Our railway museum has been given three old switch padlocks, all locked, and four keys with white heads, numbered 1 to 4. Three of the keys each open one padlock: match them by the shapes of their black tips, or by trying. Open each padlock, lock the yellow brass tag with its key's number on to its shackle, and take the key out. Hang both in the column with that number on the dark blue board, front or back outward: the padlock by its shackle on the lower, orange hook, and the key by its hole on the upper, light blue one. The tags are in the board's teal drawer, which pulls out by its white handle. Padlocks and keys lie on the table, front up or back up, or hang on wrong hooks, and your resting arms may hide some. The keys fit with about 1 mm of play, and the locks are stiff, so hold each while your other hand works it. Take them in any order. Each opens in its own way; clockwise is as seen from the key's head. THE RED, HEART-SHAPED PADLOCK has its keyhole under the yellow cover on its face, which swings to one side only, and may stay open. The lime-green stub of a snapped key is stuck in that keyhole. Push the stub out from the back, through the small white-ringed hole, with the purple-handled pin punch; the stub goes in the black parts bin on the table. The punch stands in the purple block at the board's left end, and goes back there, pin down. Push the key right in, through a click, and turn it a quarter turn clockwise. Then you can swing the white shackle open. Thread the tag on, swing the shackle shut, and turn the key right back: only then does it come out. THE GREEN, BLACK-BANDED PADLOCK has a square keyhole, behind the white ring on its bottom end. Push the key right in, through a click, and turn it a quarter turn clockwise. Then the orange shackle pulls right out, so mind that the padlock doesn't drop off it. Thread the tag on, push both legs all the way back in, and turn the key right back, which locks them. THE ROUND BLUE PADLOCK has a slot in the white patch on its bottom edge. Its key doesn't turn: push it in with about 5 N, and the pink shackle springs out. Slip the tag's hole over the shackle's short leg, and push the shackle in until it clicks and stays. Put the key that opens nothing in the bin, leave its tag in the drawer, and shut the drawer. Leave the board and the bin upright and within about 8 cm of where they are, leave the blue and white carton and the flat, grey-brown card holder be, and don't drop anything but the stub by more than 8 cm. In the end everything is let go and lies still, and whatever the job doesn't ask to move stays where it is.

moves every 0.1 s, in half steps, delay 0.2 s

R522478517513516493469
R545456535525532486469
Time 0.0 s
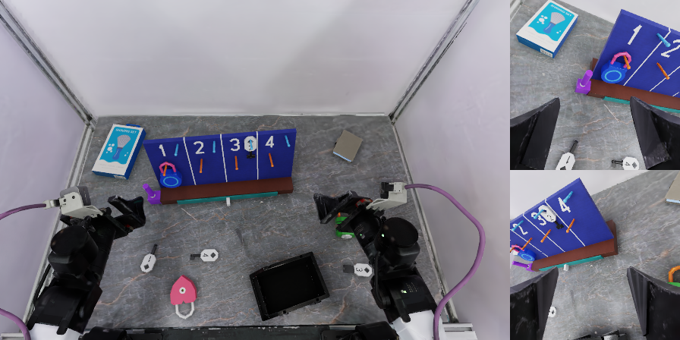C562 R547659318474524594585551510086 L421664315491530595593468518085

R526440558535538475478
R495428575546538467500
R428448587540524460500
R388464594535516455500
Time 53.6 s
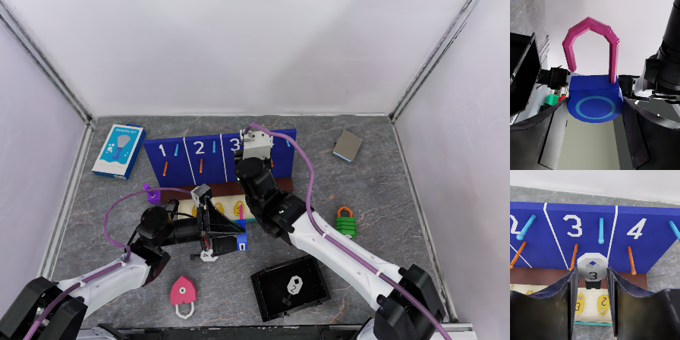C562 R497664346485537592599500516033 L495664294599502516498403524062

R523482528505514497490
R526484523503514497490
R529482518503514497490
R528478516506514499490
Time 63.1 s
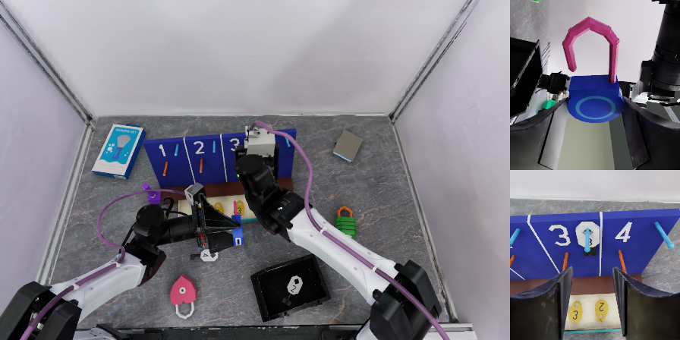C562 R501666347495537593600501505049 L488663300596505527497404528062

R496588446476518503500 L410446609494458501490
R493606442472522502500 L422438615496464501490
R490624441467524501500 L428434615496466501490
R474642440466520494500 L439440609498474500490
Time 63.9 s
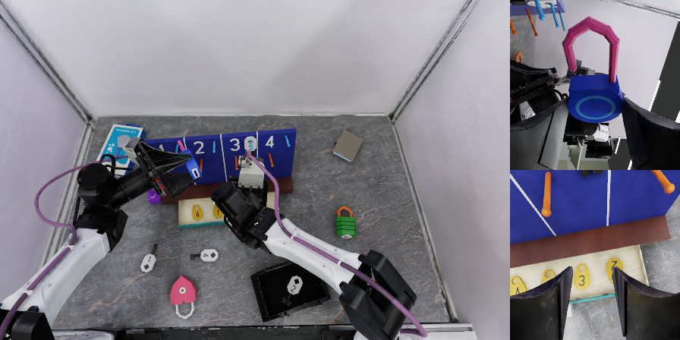C562 R494695332504558581600501494049 L464642333580500560487402517062

R485510499498506499500 L497506507494500499490
R500502500499506496500 L499506504494500499490
R504504499499506496500 L499504502
R503504497499504494500
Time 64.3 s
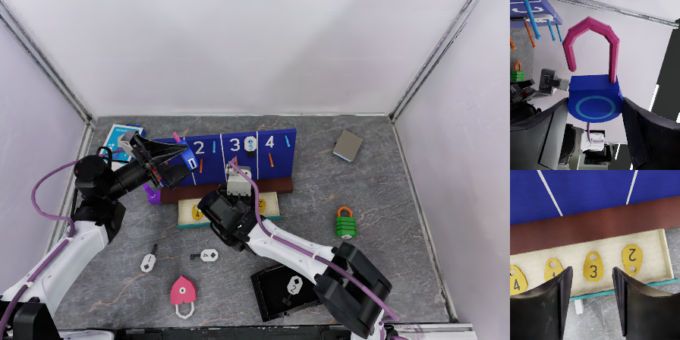C562 R489700331504560580600501494049 L463642335580500561487403518062

R503504497499504494500
R503506497499504494500
R503508497
R503510495
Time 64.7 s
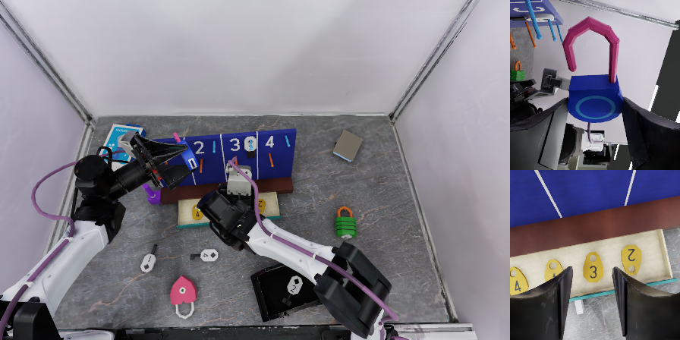C562 R490699331506560580600501492049 L463642335580501561487403519062

R501506496
hold
hold
R498498500
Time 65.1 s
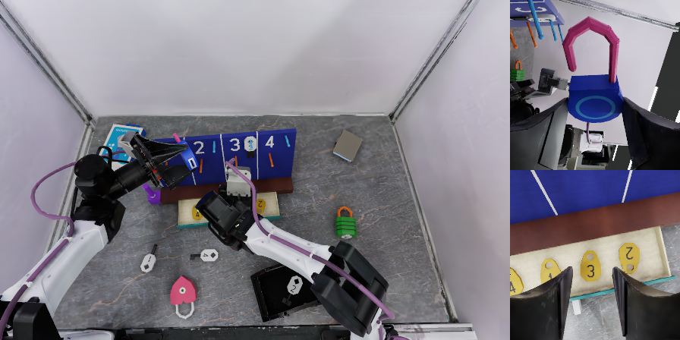C562 R490700331508561579600498492049 L463642335579502561487403520062

hold
R497518503
R493532504500498502500
R493538504
R494544501
R498542499
R501542498
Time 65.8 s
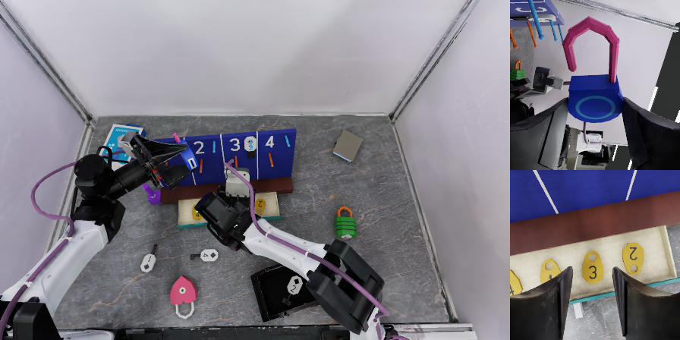C562 R489703331507561579600499492049 L463642335579502561487403520062

R501534496
R501532496
R503530495
R503534495
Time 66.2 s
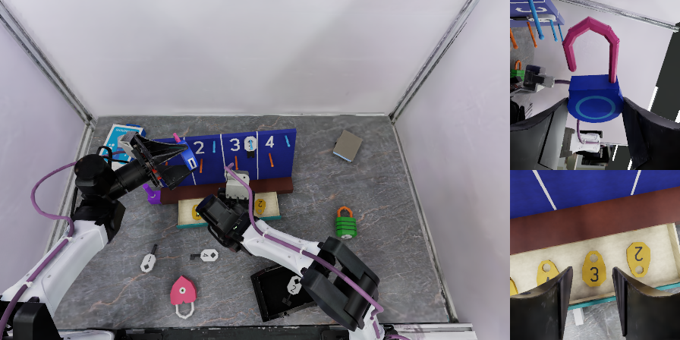C562 R489707332507560579600499491049 L463642335579502561487403520062

R505536495
R505536495
R505528495
R505522495
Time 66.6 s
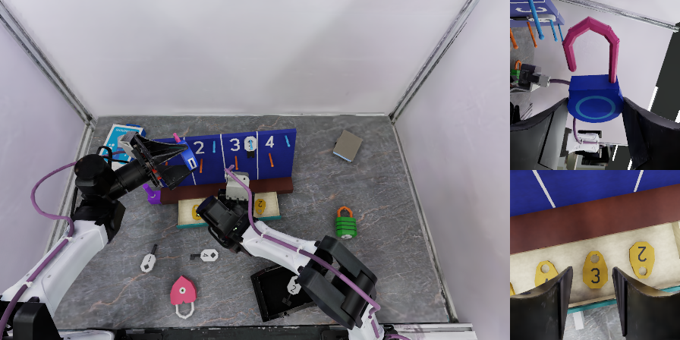C562 R489709332507560580600500491049 L463642335579502561487403520062

R505518495
R505518495
R505518495
R506518492
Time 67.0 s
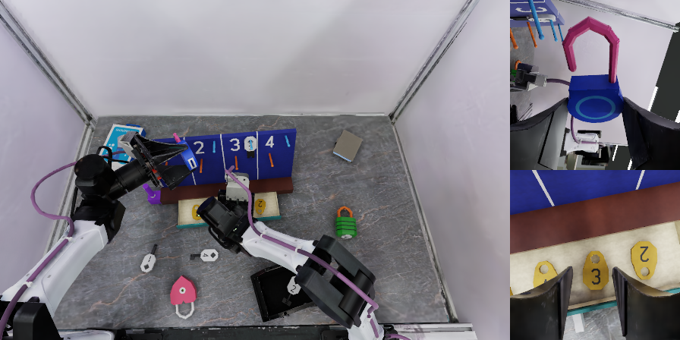C562 R488710332507560580600500491049 L463642335579502561487403520062

R507516494
R503510495
R498504500
hold
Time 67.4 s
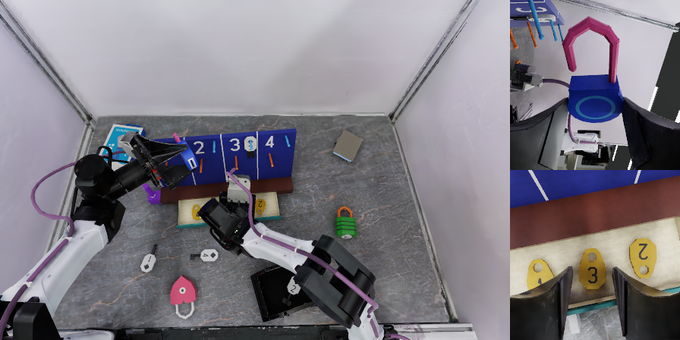C562 R490712331507560579600499491049 L463642335579502561487403520062

hold
R498500499498498500460
R498500499499498502460
R500500498499498502464
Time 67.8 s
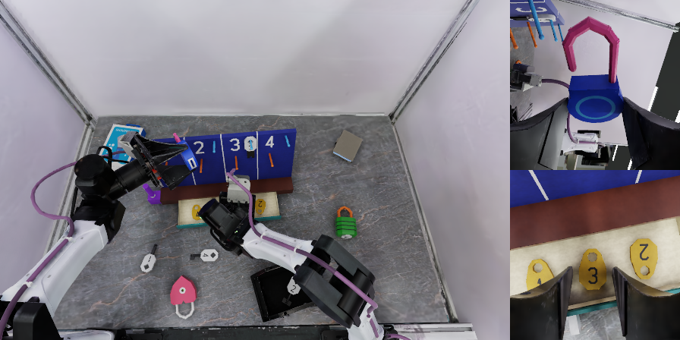C562 R489712331507560580600499492037 L463642335579502561487403520062

R500500498499498502468
R500500498498500500468
R500500498498500500468
hold
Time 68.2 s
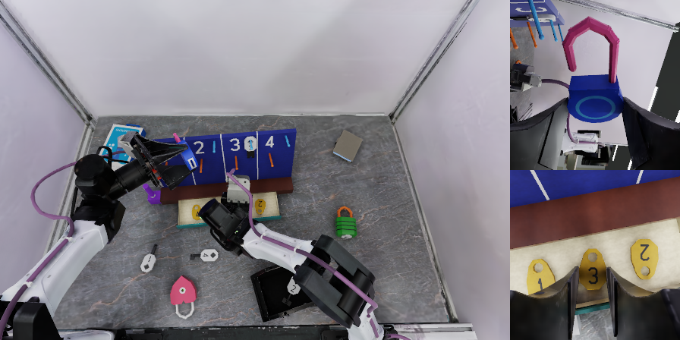C562 R489712331507560580600499492033 L463642335579502561487403520062

hold
R499480496
R499460496
R499440496
R500422498
R491418506503488495490 L503516493510502516490
R482418512508474492490 L504534489522504532490
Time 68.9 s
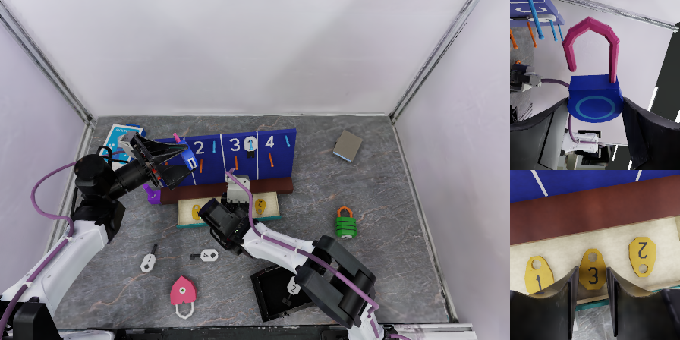C562 R490711330507563578600496494033 L463642335579502561487403520062

R484412502512446481490 L497544476545508560490
R486406493514424470490 L489550463562510580490
R496386474523408468490 L481526445582514596490
R500368465532400470490 L476498430598518603490
